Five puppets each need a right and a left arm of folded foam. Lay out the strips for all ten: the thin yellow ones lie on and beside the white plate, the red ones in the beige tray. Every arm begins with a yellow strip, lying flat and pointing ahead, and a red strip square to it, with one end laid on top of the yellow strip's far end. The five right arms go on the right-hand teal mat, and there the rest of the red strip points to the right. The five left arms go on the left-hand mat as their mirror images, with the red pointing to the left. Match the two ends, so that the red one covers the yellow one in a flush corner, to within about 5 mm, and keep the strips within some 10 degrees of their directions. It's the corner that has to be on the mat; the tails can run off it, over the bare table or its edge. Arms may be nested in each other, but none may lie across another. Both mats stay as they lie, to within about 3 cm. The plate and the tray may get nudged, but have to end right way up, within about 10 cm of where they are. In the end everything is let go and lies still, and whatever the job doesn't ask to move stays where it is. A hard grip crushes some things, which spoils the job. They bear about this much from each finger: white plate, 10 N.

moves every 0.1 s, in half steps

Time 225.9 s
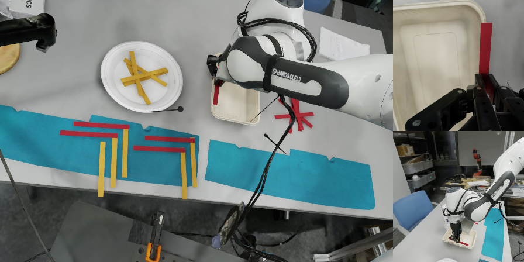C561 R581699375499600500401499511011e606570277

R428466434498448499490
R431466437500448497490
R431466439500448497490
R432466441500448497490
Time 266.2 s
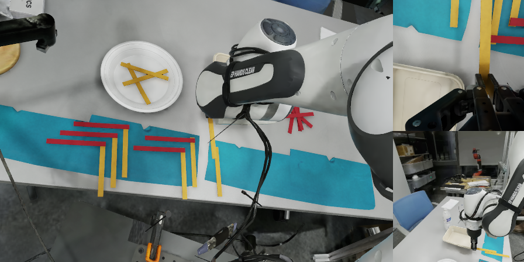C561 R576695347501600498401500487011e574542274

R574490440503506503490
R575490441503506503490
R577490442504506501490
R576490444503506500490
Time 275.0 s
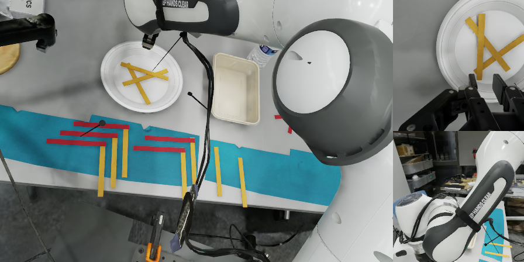C561 R530684388501600502481503402027e565559290

R491512508495496503500
R492512506495496503500
R490512505495496503500
R490512505495498503500
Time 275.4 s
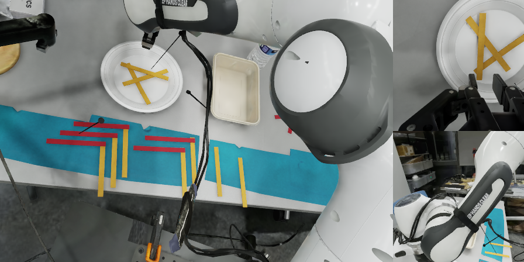C561 R529685388501600501482501402027e565560291

R492508503
R495506503
R497500500
hold
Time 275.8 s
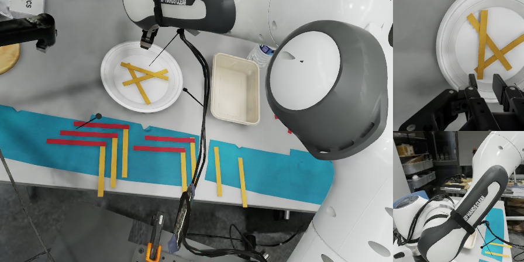C561 R529687389501600500482500402027e565562292

R498496496
R498496496
R500496494
R501496496
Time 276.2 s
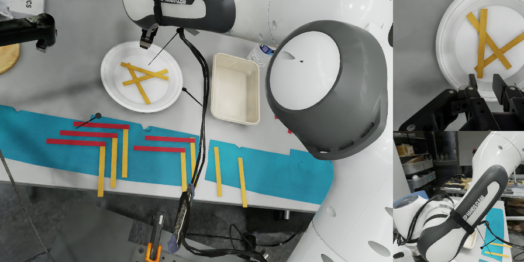C561 R528686389500600500482500402027e565562292

R503496497
R503496497
R503496497
R501516493
R501536490
R496564486
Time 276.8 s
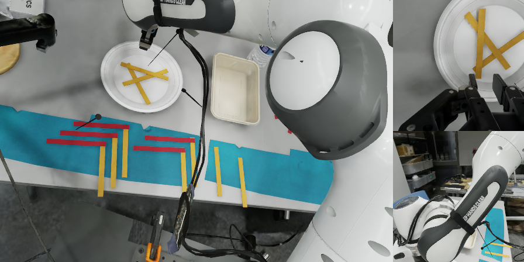C561 R528688388500600499482499402027e565563292

R495588488
R492602493
R493602499506502500500
R493584505507502498500
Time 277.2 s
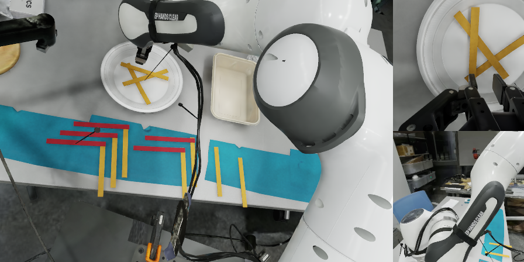C561 R527700384499600496483496402027e565567294

R495570512507504498500
R497558519510504498500
R497550521510502498500
R497546521510502498500
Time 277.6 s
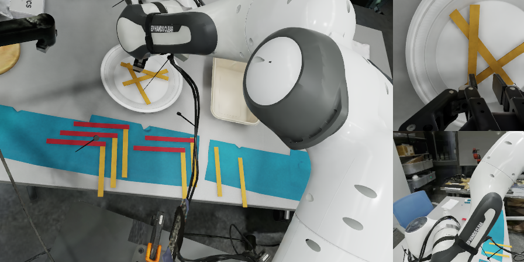C561 R527707383499600496482496402027e564571296

R497542521508502497500
R497534521508502497500
R497532521508502497500
R497532521510504498500
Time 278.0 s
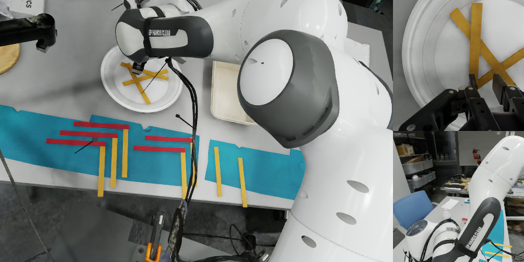C561 R527709383499600496483496402027e564574297

R499530520510504498500
R497528519508502497500
R498524517507502498500
R497522519507502498500
